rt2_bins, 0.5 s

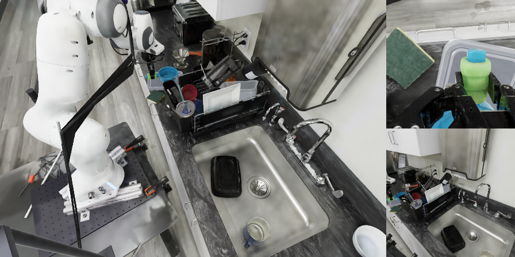R 429 452 78, -2 0 -100, 28 96 -1, 34. Camera 120 -489 841, 32 51 -80, 85 -53 0

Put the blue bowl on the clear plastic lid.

0 128 128 128 128 128 128 255
